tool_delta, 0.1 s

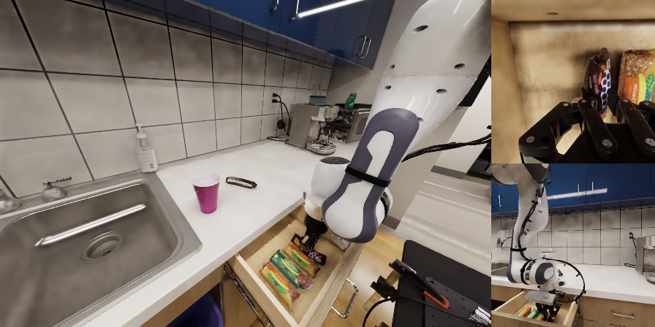R 238 498 369, 0 100 0, -77 0 -64, 30. Camera 553, 1 42 91, 100 -3 0

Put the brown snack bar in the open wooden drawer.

R500500500500500500470
